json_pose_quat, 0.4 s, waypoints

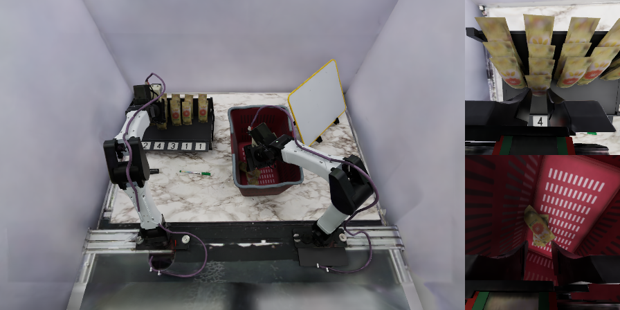R 279 -62 85, 33 30 -90, 34 -92 -18, 50. L 512 354 124, 70 -2 -72, -2 -100 1, 31. Camera -170 39 957, 50 -1 -87, -1 -100 0
{"right": {"position": [0.279, -0.062, 0.085], "rotation": [0.126, -0.961, -0.153, -0.191], "gripper": 0.050}, "left": {"position": [0.512, 0.354, 0.124], "rotation": [0.008, 0.927, -0.009, 0.376], "gripper": 0.031}}

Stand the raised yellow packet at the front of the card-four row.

{"right": {"position": [0.296, -0.042, 0.107], "rotation": [0.188, -0.829, -0.419, -0.319]}, "left": {"position": [0.514, 0.346, 0.129], "rotation": [0.014, 0.929, -0.012, 0.370], "gripper": 0.052}}
